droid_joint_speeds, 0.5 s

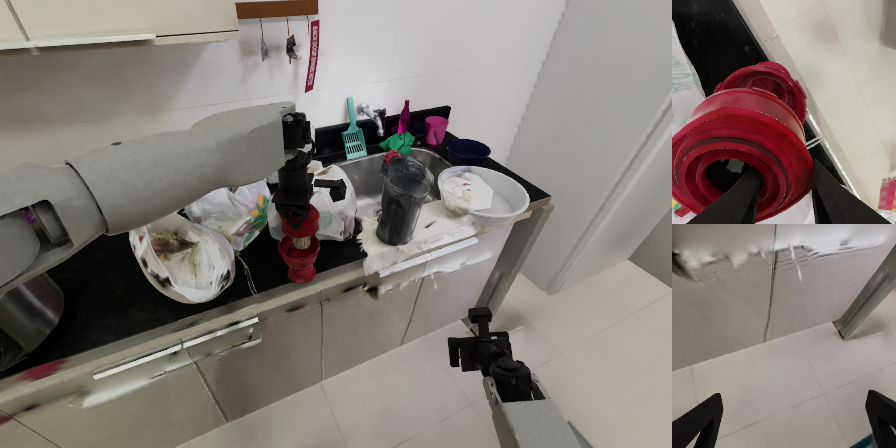R joints 7 -9 1 98 -1 -39 1, 591 -275 -72, 79 -4 -61, 4 -99 13, 89. L joints 88 35 -92 -75 2 34 84, 707 141 206, 2 -1 -100, -99 11 -2, 32. Torso joints -240. Base. Camera 151 60 667, 76 0 -65, 0 -100 1

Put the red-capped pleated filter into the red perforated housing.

[0.00, 0.00, 0.00, 0.00, 0.00, 0.00, 0.00, 0.01, -0.13, -0.02, -0.02, 0.05, 0.00, -0.02, -0.12, 0.69, 0.000, 0.000, 0.000, 0.000]
